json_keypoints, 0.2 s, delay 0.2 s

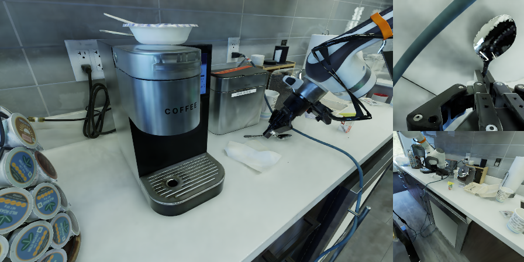R 709 59 18, 32 42 -85, -80 59 0, 7. Camera 347 617 367, 73 -48 -49, -55 -84 1
{"arm": {"points": [670.8, 8.7, 120.1, 719.7, 51.3, 18.2, 697.7, 67.6, 18.1]}}

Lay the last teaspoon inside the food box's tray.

{"arm": {"points": [669.3, 8.9, 121.0, 714.8, 54.2, 19.1, 698.7, 66.1, 19.1]}}
